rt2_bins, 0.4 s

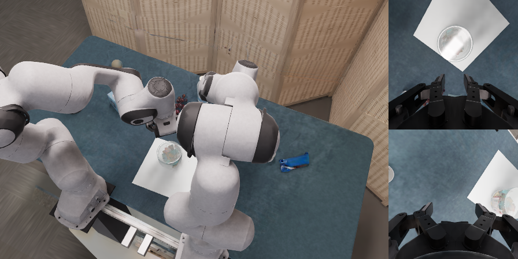R 397 -158 118, -33 4 -94, -59 77 24, 82. L 298 53 170, 13 10 -99, -67 75 -1, 38. Camera -245 -315 1249, 47 21 -86, 42 -91 0

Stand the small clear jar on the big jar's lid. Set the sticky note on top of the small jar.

0 147 44 126 128 90 201 10 154 162 129 109 143 217 142
